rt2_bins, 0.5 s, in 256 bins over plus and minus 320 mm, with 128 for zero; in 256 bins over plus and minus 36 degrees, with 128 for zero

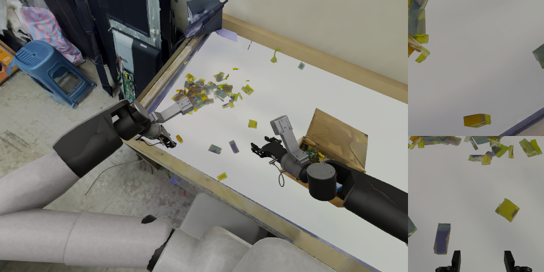R 404 84 94, 39 57 -73, 81 -58 -2, 51. L 264 393 52, 22 -12 -97, -48 -88 0, 38. Camera 108 162 747, 31 17 -94, 49 -87 1

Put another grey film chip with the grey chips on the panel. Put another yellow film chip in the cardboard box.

0 106 135 111 105 140 111 67 128 128 128 128 128 128 114
